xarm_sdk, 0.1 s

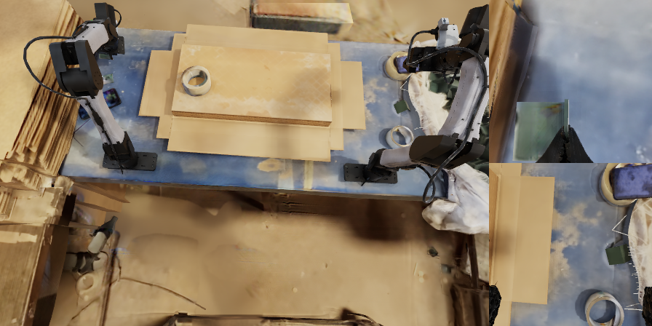R 272 -502 286, 47 2 -88, 2 -100 -1, 94. L 444 595 52, 33 43 -84, 23 -90 -37, 2. Camera -285 22 996, 29 0 -96, 5 -100 1
right.set_servo_cartesian([272.2, -502.0, 286.2, -179.1, -27.9, 0.7])
right.set_gripper_position(850)
left.set_servo_cartesian([444.1, 595.2, 52.4, -155.9, -23.3, 4.3])
left.set_gripper_position(14)

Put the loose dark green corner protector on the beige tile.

right.set_servo_cartesian([272.1, -501.9, 286.3, -179.1, -27.9, 0.7])
left.set_servo_cartesian([444.2, 595.2, 60.0, -155.8, -24.2, 4.4])
left.set_gripper_position(0)
